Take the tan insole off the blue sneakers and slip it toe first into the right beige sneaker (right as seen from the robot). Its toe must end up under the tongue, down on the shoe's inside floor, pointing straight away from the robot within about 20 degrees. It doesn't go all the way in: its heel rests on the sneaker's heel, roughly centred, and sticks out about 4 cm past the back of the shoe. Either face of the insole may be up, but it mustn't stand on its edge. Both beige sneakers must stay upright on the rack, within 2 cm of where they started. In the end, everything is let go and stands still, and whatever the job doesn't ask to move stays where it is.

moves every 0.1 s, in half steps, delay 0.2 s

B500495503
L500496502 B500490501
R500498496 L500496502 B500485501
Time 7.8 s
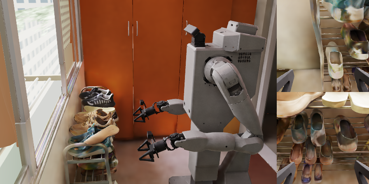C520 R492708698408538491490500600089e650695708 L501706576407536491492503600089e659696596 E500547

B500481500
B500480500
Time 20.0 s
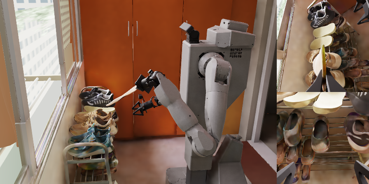C520 R489708726408538491490500599089e647695736 L497634649450551570574567504004e585686568 E500547

L467532513
L473542511
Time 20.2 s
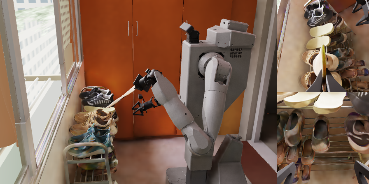C520 R489708726408538491490500599089e647695736 L494635652451553569576564505004e581685569 E500547

L482526504
L483526506
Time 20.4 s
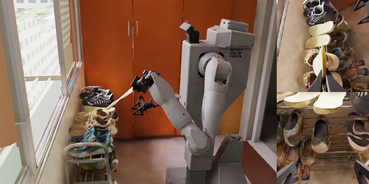C520 R489708726408538491490500599089e647695736 L491639654451554568577563505004e580685570 E500547

L481526508502500502497
L481528510
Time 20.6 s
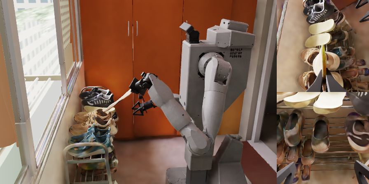C520 R489708726408538491490500599089e647695736 L489641653451554568577563505004e581686571 E500547

L489522505
L493516505
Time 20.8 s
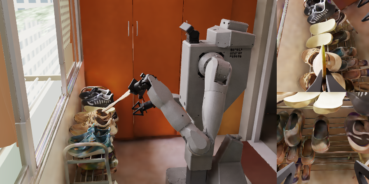C520 R489708726408538491490500599089e647695736 L487643654450553568576565506004e581687572 E500547

L489512505
L489512505502498500497
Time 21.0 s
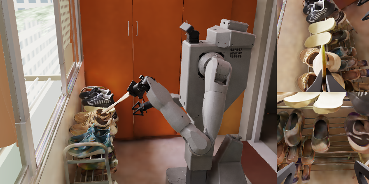C520 R489708726408538491490500599089e647695736 L486646655450554568577564506004e582687573 E500547

L491514505
L491514505
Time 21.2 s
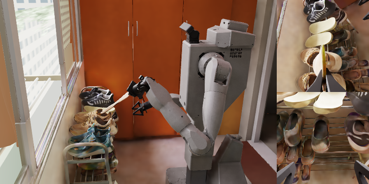C520 R489708726408538491490500599089e647695736 L485646655450553568576564506004e582688573 E500547

L491514505
L491512505
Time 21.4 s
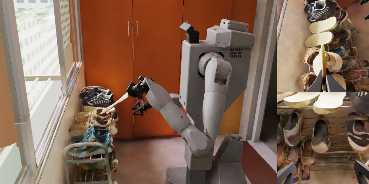C520 R489708726408538491490500599089e647695736 L484648655449553568576564507004e583688574 E500547

L496506504
L500504504
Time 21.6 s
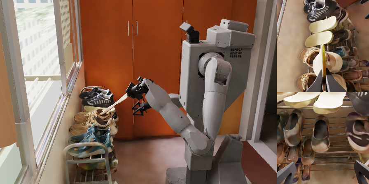C520 R489708726408538491490500599089e647695736 L483649655449553568576564507004e583688574 E500547

hold
hold
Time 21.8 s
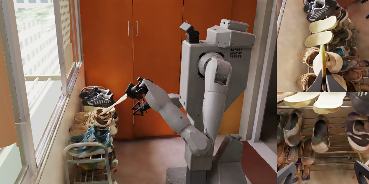C520 R489708726408538491490500599089e647695736 L483649655449553568576564507004e583688574 E500547

L483524508501498506497
L466548515501498510497
L472550515502498504497
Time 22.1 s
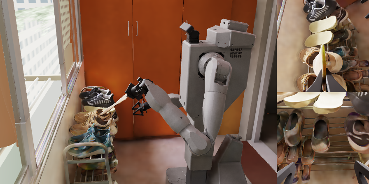C520 R489708726408538491490500599089e647695736 L482649655448552568575565507004e583689575 E500547

L471552513502498504497
L463546512503498510497
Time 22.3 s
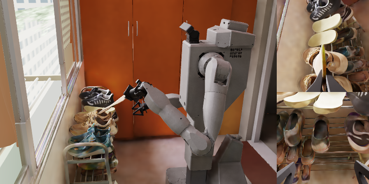C520 R489708726408538491490500599089e647695736 L479654657446550568573568508004e585690576 E500547

L469542511503498506497
L477542510502500500497
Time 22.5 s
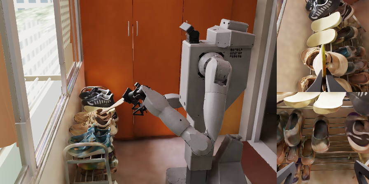C520 R489708726408538491490500599089e647695736 L476658658444548568571570509004e586692578 E500547

L475532508500500502497
L475526506500500504497
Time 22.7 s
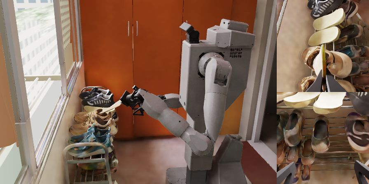C520 R489708726408538491490500599089e647695736 L473663659443547568569571510004e587693580 E500547

L478520504
L486512503
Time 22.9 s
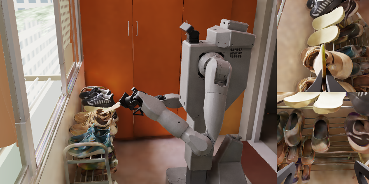C520 R489708726408538491490500599089e647695736 L471666660443546568569572509004e588693581 E500547

L488510503502500502497
L490508503
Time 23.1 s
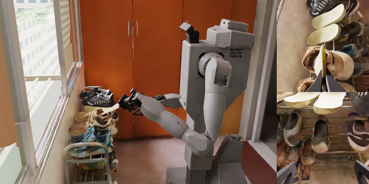C520 R489708726408538491490500599089e647695736 L469668660442546568569572509004e587693581 E500547

L490512503
L491512505
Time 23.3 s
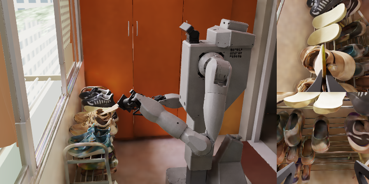C520 R489708726408538491490500599089e647695736 L468669660442545568568573510004e587694582 E500547

L490512503500500502497
L492510503
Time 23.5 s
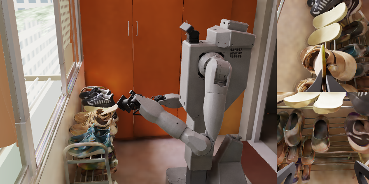C520 R489708726408538491490500599089e647695736 L467670660442545568568573510004e587694582 E500547

L494506501
hold
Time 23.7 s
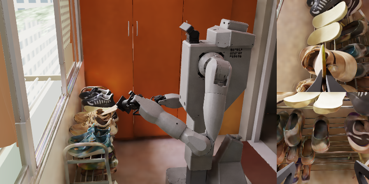C520 R489708726408538491490500599089e647695736 L466671660442544568567574510004e587694583 E500547

hold
hold
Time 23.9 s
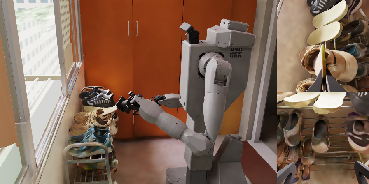C520 R489708726408538491490500599089e647695736 L466672660441544568567574510004e587694583 E500547

hold
L500500502500500500525
L500500500500500500525
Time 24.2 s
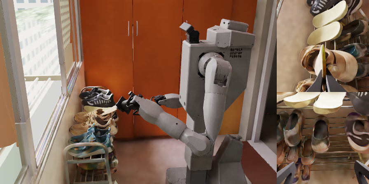C520 R489708726408538491490500599089e647695736 L466672660441544568567574510004e587694583 E500547

L500500500500500500520
hold
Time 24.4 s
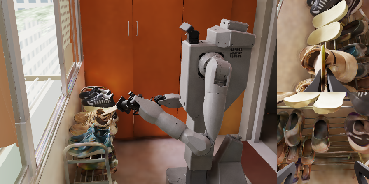C520 R489708726408538491490500599089e647695736 L466672661441544568567574510016e587694583 E500547

hold
hold
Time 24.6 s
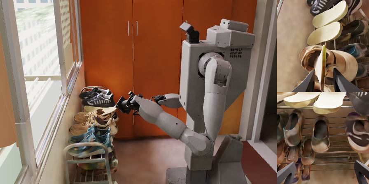C520 R489708726408538491490500599089e647695736 L466672661441544568567574510027e587694583 E500547

hold
L511490487
L525482472
L536474459500500500522
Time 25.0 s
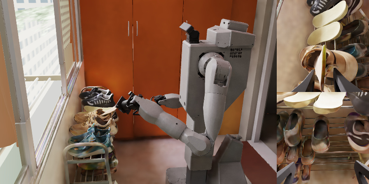C520 R489708726408538491490500599089e647695736 L466672661441544568567574510027e587694583 E500547

L536480455500500500522
L534486463500500498513
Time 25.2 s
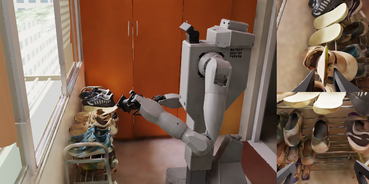C520 R489708726408538491490500599089e647695736 L468668659441543568566574510031e589694581 E500547

L524492476
L522494482498500498514
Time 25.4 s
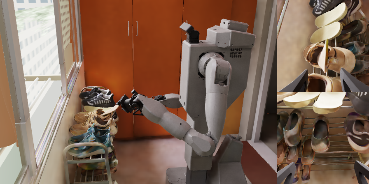C520 R489708726408538491490500599089e647695736 L471666654441543568566574510048e591693578 E500547

L518492482498500500514
L518492482500500500509
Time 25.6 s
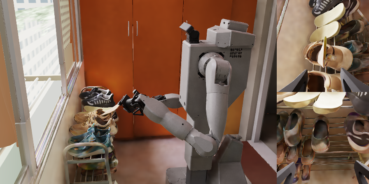C520 R489708726408538491490500599089e647695736 L473665652441543568566574510051e593692576 E500547

L514494483
L513498487
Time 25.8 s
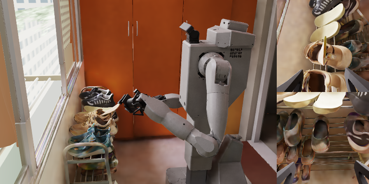C520 R489708726408538491490500599089e647695736 L474664651441543568566575510061e594692575 E500547

L513498489
L513496487
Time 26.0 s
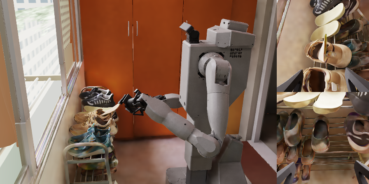C520 R489708726408538491490500599089e647695736 L475663649441543568566574510062e595692574 E500547

L513496489
L509498493
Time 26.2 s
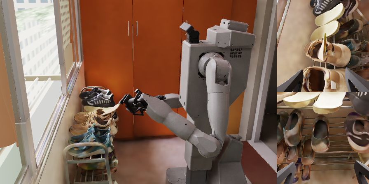C520 R489708726408538491490500599089e647695736 L476663648441543568566574510062e596692574 E500547

L506500497
L504500498
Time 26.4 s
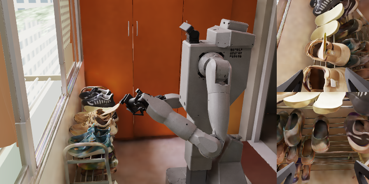C520 R489708726408538491490500599089e647695736 L477662647441543568566574510062e597691573 E500547

L504502498
hold
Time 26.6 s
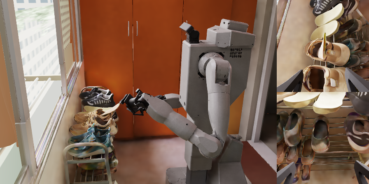C520 R489708726408538491490500599089e647695736 L477662647441543568566574510062e597691573 E500547

hold
hold
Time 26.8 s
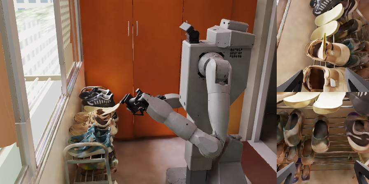C520 R489708726408538491490500599089e647695736 L477662647441543568566574510062e597691573 E500547

hold
hold
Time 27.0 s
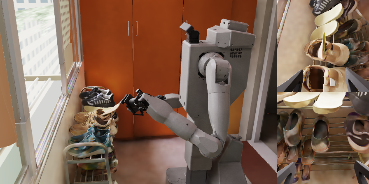C520 R489708726408538491490500599089e647695736 L478662647441543568566574510062e597691573 E500547

hold
hold
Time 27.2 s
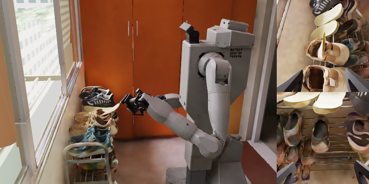C520 R489708726408538491490500599089e647695736 L478662647441543568566574510062e597691573 E500547

hold
hold
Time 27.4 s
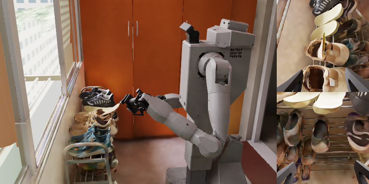C520 R489708726408538491490500599089e647695736 L478662647441543568566574510062e598691573 E500547

hold
hold
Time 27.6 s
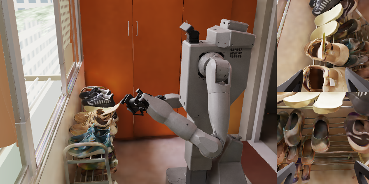C520 R489708726408538491490500599089e647695736 L478662647441543568566574510062e598691573 E500547

done
